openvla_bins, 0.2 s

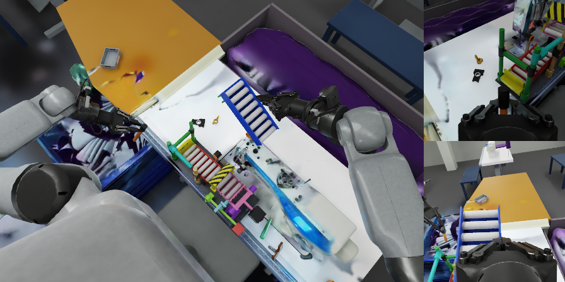R 134 -126 803, -62 -33 71, 71 -62 33, 3. L -255 -46 1015, 74 21 64, 3 94 -34, 20. Camera 1086, 0 -34 -94

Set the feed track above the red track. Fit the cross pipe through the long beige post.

88 132 124 128 127 127 0 128 128 128 128 128 128 0
